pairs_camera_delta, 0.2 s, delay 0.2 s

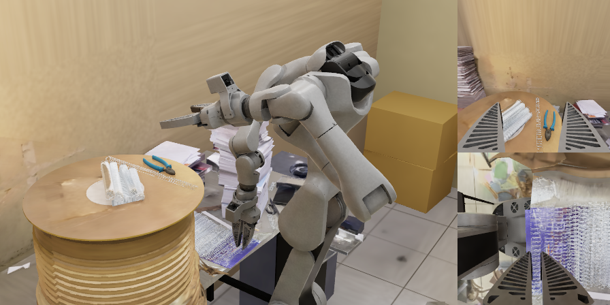R 45 326 2141, -7 88 48, -81 -33 49, 17. L -135 -97 1645, -77 6 64, 57 -37 73, 119. Camera 1255, 0 -90 -43

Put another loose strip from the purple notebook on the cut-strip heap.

R: position x=-2 y=-3 z=-1 rotation rx=+0.0 ry=+0.2 rz=+0.2 grip=-3
